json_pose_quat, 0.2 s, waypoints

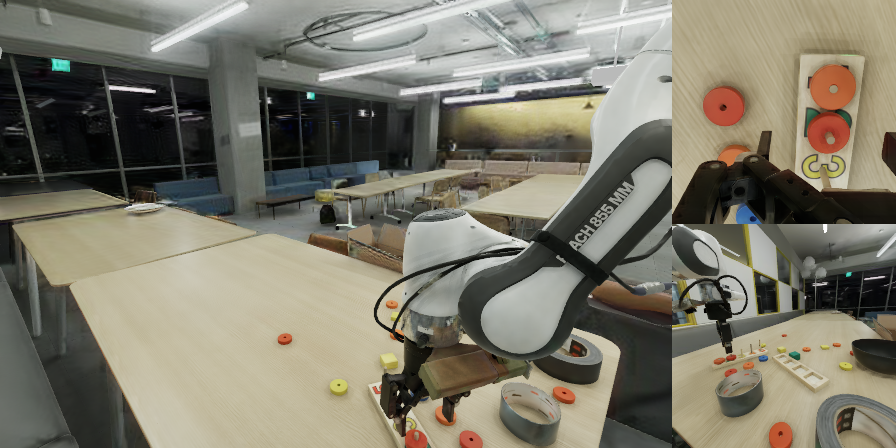R 399 162 58, -1 0 -100, 46 89 -1, 78. Camera 195 557 500, 69 -68 -25, -71 -71 -2
{"arm": {"position": [0.399, 0.162, 0.058], "rotation": [0.005, -0.239, -0.971, 0.002], "gripper": 0.078}}

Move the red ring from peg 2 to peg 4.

{"arm": {"position": [0.409, 0.166, 0.044], "rotation": [0.002, -0.250, -0.968, 0.000]}}
